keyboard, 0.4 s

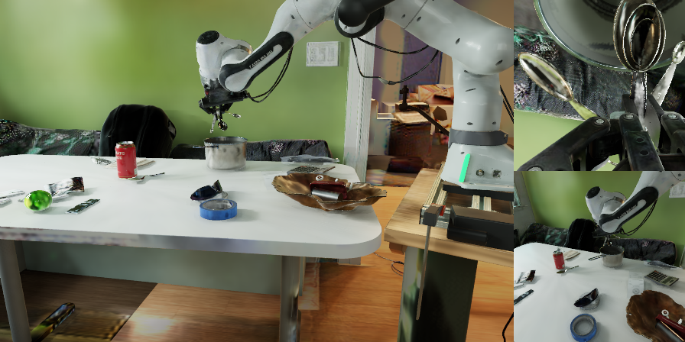R -146 157 1432, 1 77 63, -97 16 -18, 14. Camera 352, 0 25 97, 100 0 0

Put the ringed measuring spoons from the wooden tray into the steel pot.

> x14
